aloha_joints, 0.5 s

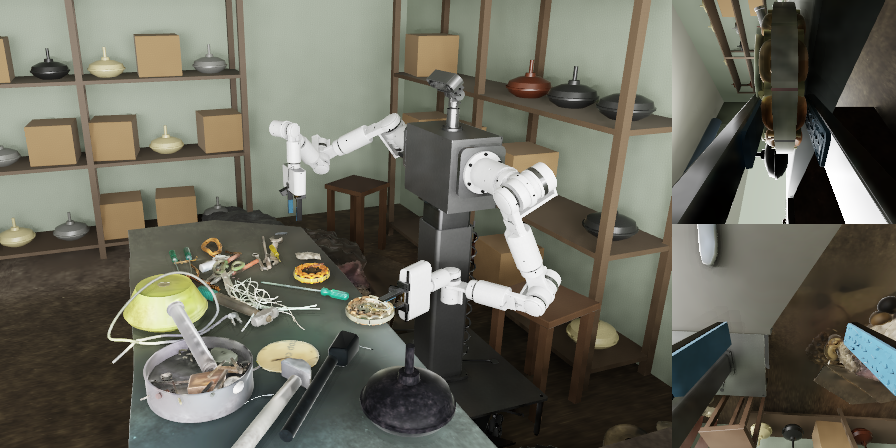R joints -37 53 70 -99 59 132 29, 412 -414 48, 1 3 -100, 3 -100 -3, 94. L joints -63 -88 150 -103 112 82 -1, 377 330 15, 91 40 0, 0 1 -100, 29. Camera 1035 1737 821, -32 -88 -34, -94 34 0
[-1.107, -1.544, 2.624, -1.806, 1.959, 1.438, -0.024, 0.31, -0.648, 0.929, 1.219, -1.722, 1.031, 2.306, 0.509, 1.00]

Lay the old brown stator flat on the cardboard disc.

[-1.148, -1.662, 2.586, -1.741, 2.039, 1.475, 0.008, 0.00, -0.648, 0.929, 1.219, -1.722, 1.031, 2.306, 0.509, 1.00]
